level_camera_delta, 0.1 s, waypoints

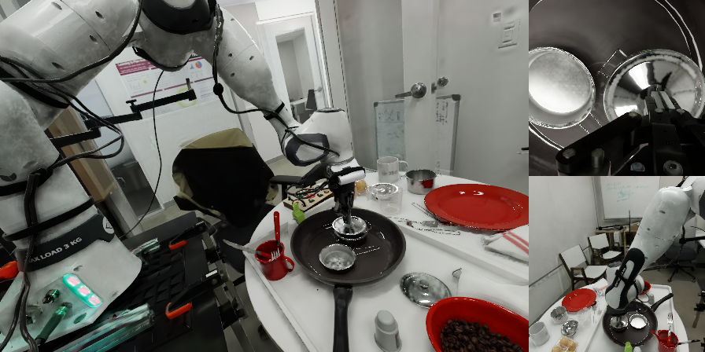R 150 425 568, 1 100 1, 64 -2 77, 2. Camera 506, -10 35 93, 96 26 0

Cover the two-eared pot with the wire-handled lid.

R503514498498500500498
